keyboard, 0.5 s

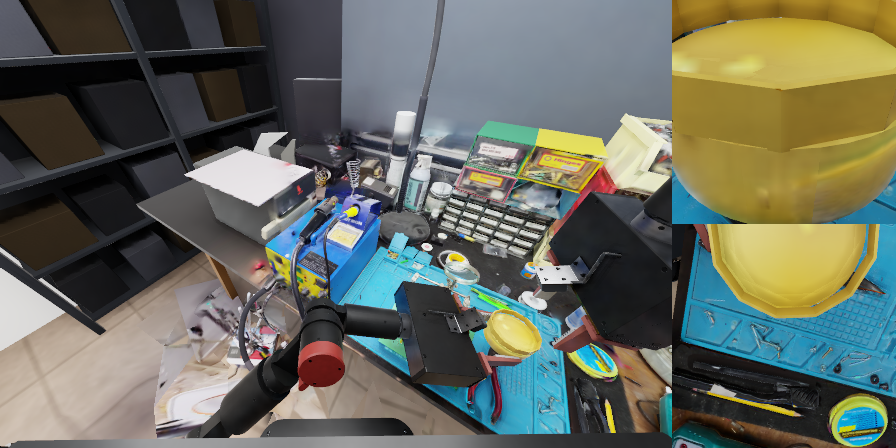R 304 303 162, 0 100 0, 29 0 96, 70. L 263 384 169, 98 21 -1, -1 0 -100, 65. Base. Camera 530, 0 64 77, 100 0 0

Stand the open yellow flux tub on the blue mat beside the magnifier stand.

R> d8 f24 s1 L> x40
